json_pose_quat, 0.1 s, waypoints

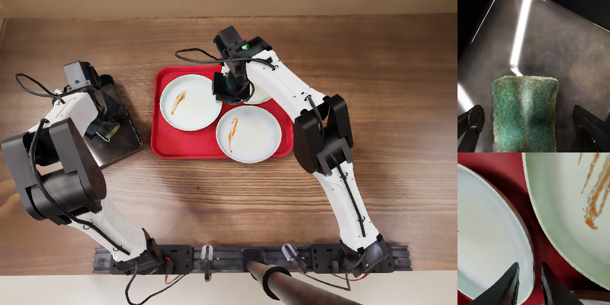R 438 77 32, 3 33 -94, -2 -94 -33, 21. L 382 431 35, 25 36 -90, 82 -57 0, 79. Camera 27 52 806, 31 1 -95, -1 -100 -1
{"right": {"position": [0.438, 0.077, 0.032], "rotation": [0.168, -0.986, 0.013, -0.011], "gripper": 0.021}, "left": {"position": [0.382, 0.431, 0.035], "rotation": [0.104, -0.864, -0.451, -0.196], "gripper": 0.079}}

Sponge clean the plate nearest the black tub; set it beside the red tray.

{"right": {"position": [0.435, 0.073, 0.028], "rotation": [0.157, -0.987, 0.021, 0.000]}, "left": {"position": [0.374, 0.425, 0.025], "rotation": [0.099, -0.872, -0.443, -0.181], "gripper": 0.078}}
